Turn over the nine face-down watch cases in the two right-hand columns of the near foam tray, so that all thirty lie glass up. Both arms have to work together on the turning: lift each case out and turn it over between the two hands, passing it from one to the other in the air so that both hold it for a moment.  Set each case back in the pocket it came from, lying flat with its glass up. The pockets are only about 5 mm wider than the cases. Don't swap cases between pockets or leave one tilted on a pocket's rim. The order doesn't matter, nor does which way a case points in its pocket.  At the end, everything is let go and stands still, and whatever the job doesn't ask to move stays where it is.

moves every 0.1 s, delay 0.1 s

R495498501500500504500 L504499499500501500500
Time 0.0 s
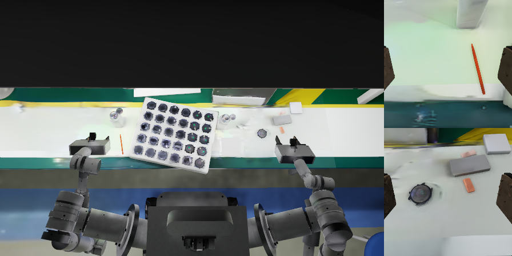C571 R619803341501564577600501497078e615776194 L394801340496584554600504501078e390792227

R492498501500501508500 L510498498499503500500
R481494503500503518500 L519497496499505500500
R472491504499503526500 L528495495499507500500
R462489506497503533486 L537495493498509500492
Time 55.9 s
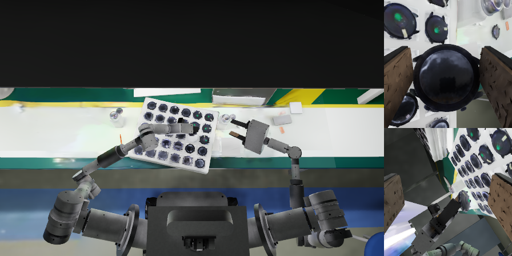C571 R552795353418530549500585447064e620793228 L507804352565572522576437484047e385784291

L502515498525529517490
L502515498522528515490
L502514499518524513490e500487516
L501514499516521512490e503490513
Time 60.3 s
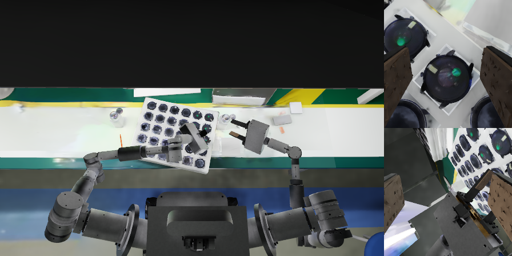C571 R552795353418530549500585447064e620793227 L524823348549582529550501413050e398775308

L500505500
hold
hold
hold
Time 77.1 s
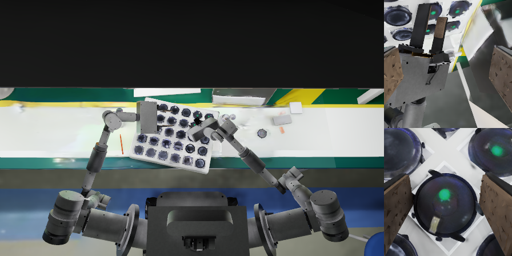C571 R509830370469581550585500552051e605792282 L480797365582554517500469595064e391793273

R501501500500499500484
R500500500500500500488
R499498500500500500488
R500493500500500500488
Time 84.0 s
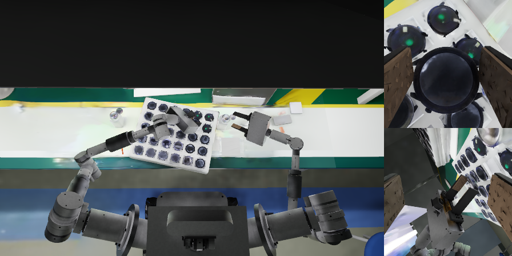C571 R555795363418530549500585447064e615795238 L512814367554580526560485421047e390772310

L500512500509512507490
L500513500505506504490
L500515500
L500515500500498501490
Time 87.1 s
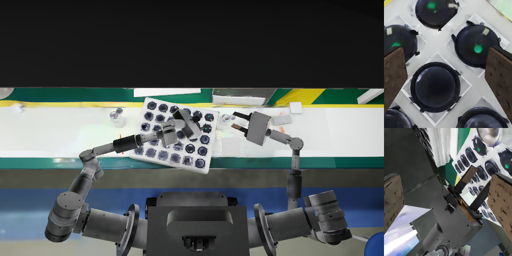C571 R555795363418530549500585447064e615795238 L515822367548582530553500415057e394772311

L525494494501504500500
L522498494501504500500
L513503497
L506508499500499500500
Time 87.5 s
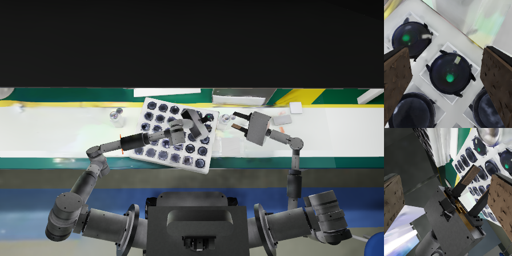C571 R555795363418530549500585447064e615795238 L526818364550582527547501412050e402771314

L503512499500497500500e506509491
L501515500500496500500e505511489
L500513500499497500500
L500510500500498500500
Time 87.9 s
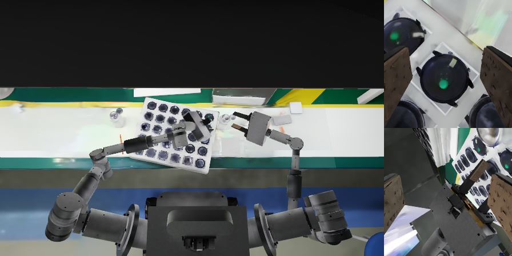C571 R555795363418530549500585447064e615795238 L528823364549582529549501413050e405773312

L500505500
hold
hold
hold
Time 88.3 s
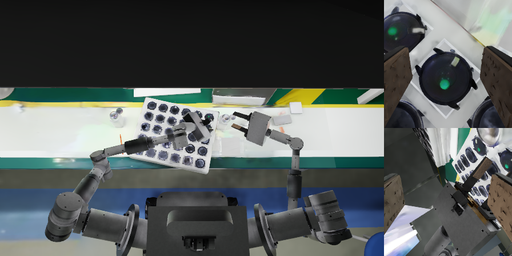C571 R555795363418530549500585447064e615795238 L528825364549582530551501414050e405774310

L500501500
L500503500
L501506501500498500500
L501508501
L500509500499498500500
L500509500500497500500
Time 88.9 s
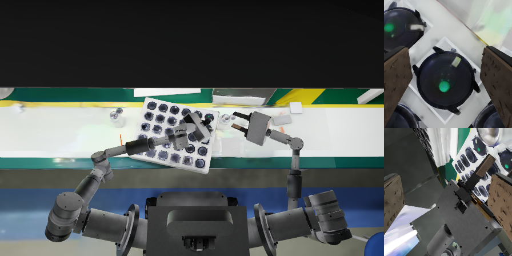C571 R555795363418530549500585447064e615795238 L528828364548582531553500415050e406775309

L500507500
L500505499500499500500
L500503500
L500503500
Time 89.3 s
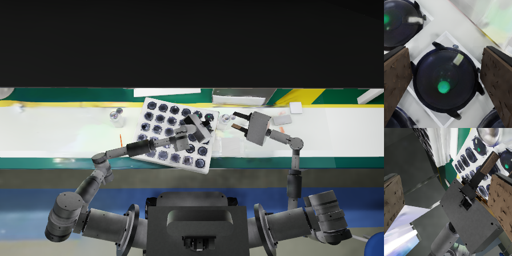C571 R555795363418530549500585447064e615795238 L528830365548582533556501417050e406776308

hold
hold
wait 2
L500501500500500500485
L500502500500500500485
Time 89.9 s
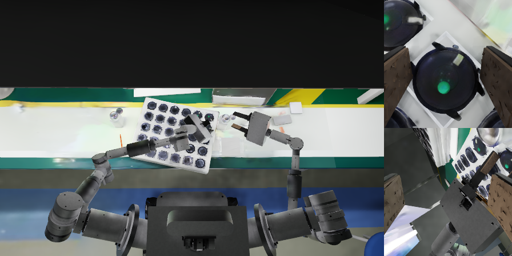C571 R555795363418530549500585447064e615795238 L528830364548582533555501417049e406776308

L499501501500500500488
L499500501499500500488
L499497501499499500488
L499493501
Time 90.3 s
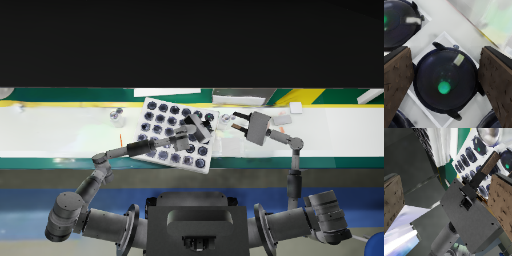C571 R555795363418530549500585447064e615795238 L528830364548582532555500417047e406776308

L499487501497494496490
R500501500 L499484501493490493490
L499480501489486490490
L497478501487482488490
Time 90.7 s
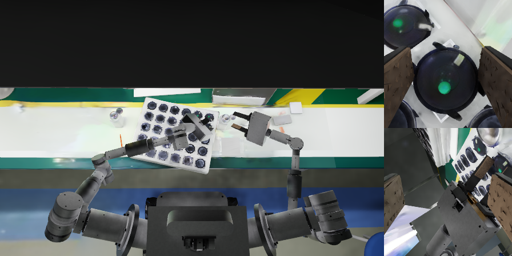C571 R555795363418530549500585447064e615795238 L528825365550581532564490424047e406777307

L497477501483478485490
L496476500480475483490
L496476499476472482490
L496476499473470480490e515518470
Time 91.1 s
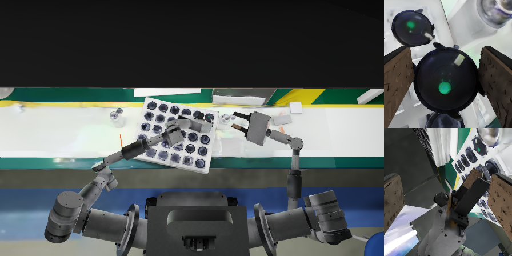C571 R555795363418530549500585447064e615795238 L526814365558576529579455459047e407782299

R497500500 L496477498471470480490e519518468
R494500500 L498478496469471479490
R486500500 L497480498468471480490
R481500500 L497482497466472481490
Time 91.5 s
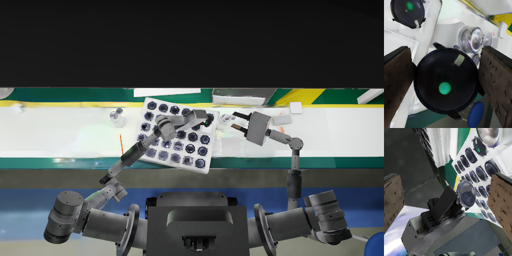C571 R554796363418531549500585447064e615795238 L525804365568569524565427522047e414789287

R476501499 L499485494467475482490
R472500500 L499487495469477483490e508505485
R470499500 L499491495472480486490e501503491
R471499500 L499494496474483488490
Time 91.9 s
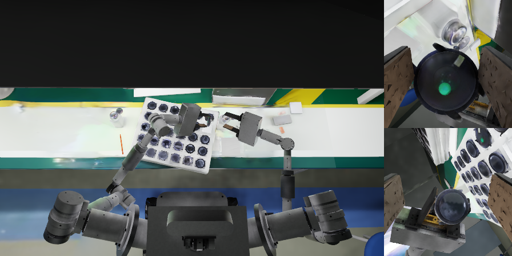C571 R544796363419531549500585447064e610796238 L524798362577560520528440575047e421792279

R474500500 L499497497478486490490
R478500500 L501499496482489492490e494502496
R485500500 L501501497488493494490e484501504
R490499500 L499502500494496497490
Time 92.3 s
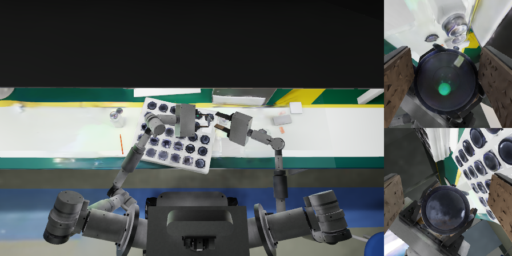C571 R534796363418531549500585447064e605796239 L524796361582554518503465594047e421793276

R495499500 L499501500497498499490
Le496500503
Le496500503
hold
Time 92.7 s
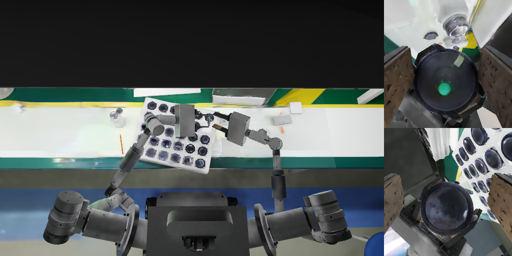C571 R532796363418531549500585447064e604796239 L524796361583554517500469595047e419793276

hold
hold
R498500499
R495500499
R491500499
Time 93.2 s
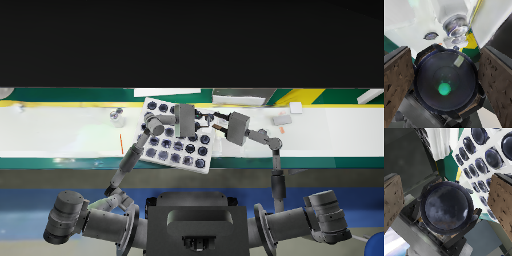C571 R531796363418531549500585447064e603796239 L524796361583554517500469595047e418793276

R489500498
R490499499
R493499500
R497500500501500500471
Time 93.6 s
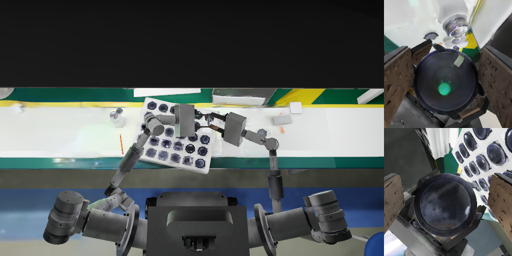C571 R527796363418531549500585447064e602796238 L524796361583554517500469595047e418793276

R499500500501500500471
R500500500500500500488
R500500500500500500488
R500500500500500500488
hold
L500500500500500500517
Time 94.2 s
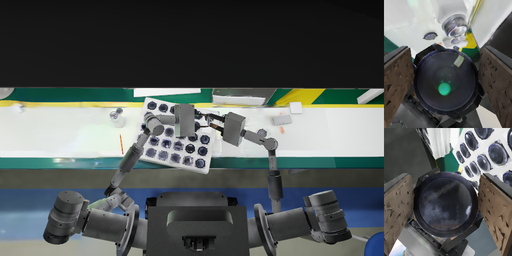C571 R526795363419530549500585448047e601796238 L524796362583554518500469595047e418793276

L500500500500500500517
L498500500500500500507e486499508
L497500500e482499510
R500500500503502493490 L485501500
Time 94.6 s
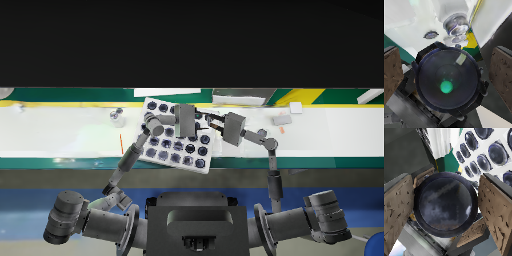C571 R526795363419530549500585448047e601796238 L523796361583553518500469595064e415793278

R501499500506503487490 L474501501
R502501501509503477490 L464501504
R503503502511503469490 L455501509
R503508502511501462490 L451501518
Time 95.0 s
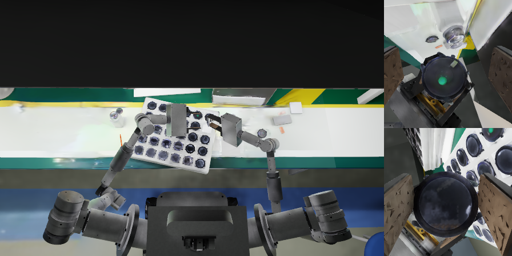C571 R527796363431545556521587455047e601796240 L512796362583553517500469595064e407793278

R504513504511500456490 L449500525
R502517504508497454490 L454499528
R500519505505495453490 L458500530
R499521506501494456490 L470500526
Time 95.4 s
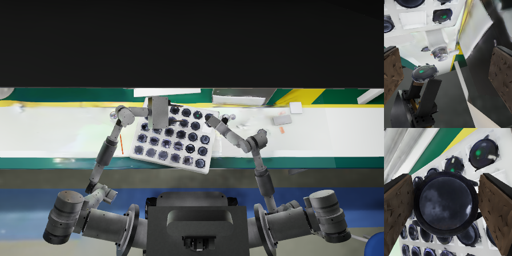C571 R529803364469572562573560467047e597796254 L491797373583553517500469595064e397791281

R499521506498494459490e473489549 L481500522
R497522504497494468490e477489538 L491499513e502497509
R497521504496495475490 L498499505e505499504
R499521503497496485490
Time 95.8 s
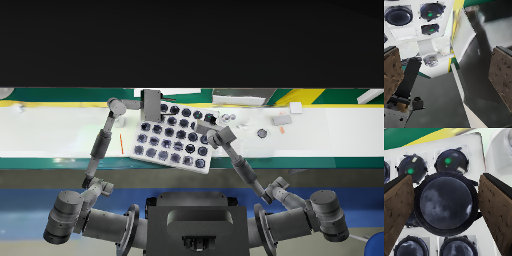C571 R528812365503581559595516473047e588793271 L484797380583554517500470595064e394789286

R498522501499496494490
R499519500500496498490
R500517500499496499490
R501512500500497500490
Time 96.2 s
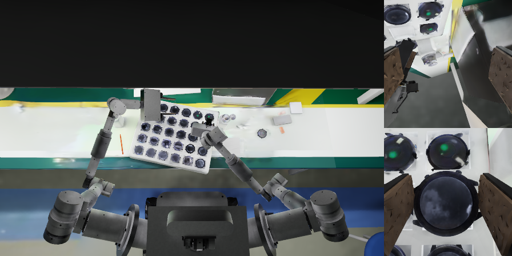C571 R527821366511581557598502479047e588792274 L484796380583553518499469595064e394789286

R500507500500498500490
R500504500
hold
hold
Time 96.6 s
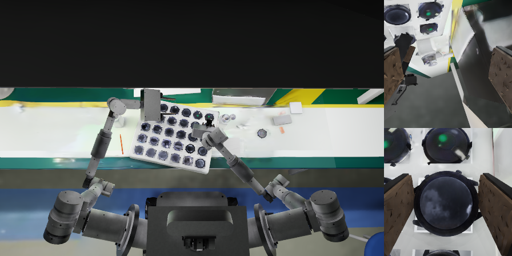C571 R527825366510582557598501482047e590793273 L484796381583553518499469595064e394789286

hold
R500501500
R500502500
R500504500500499500490
R499506500500498500490
R499507500500498500490
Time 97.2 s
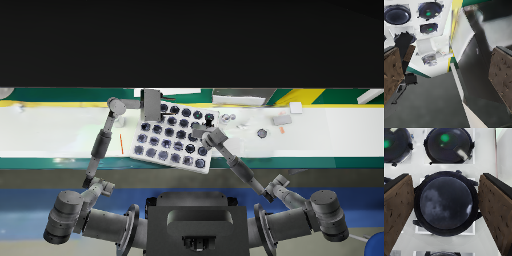C571 R527826366509581558599501483047e590793273 L484796381583553518499469595064e394789286

R499506500500498500490
R500505500
R500504500
R500502500500499500514
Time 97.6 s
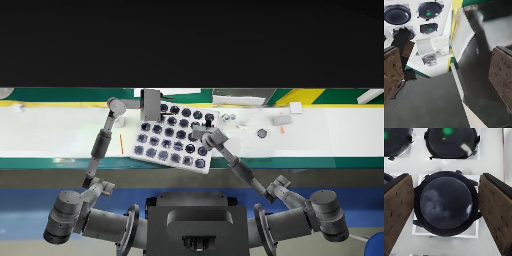C571 R527828366508581558599501485047e591794273 L484796381583553518499469595064e394789286

R500500500500499500511
hold
hold
hold
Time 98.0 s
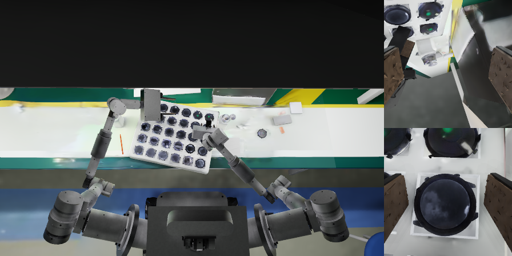C571 R527829366508581558599501486058e592794273 L484796381583553518499469595064e394789286

hold
R500494500
R499487502500498500500
R492479511499490500500
R486473520499484500500
R482479528499478500492
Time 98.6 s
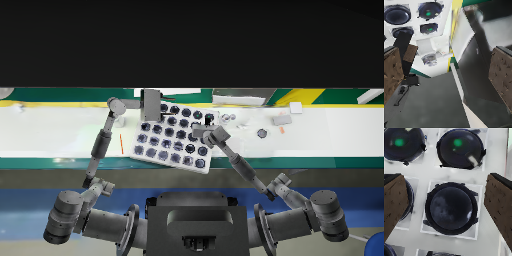C571 R524823368502582557600500497058e592793276 L484796381583553518499469595064e394789286

R478488532500473500492
R479493530501476501500
R482498526501479501500
R489503517501486501500
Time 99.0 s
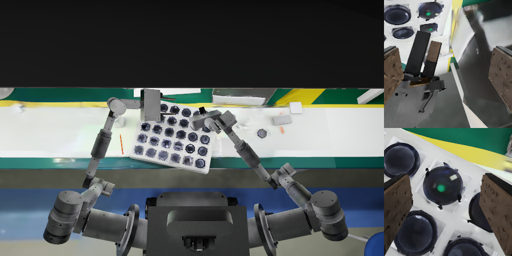C571 R515818381481582554594500533051e596789287 L484796381583553518499469595064e394789286

R496507508501492501500
R498512503500494500500
R499515501500496500500
R501513501
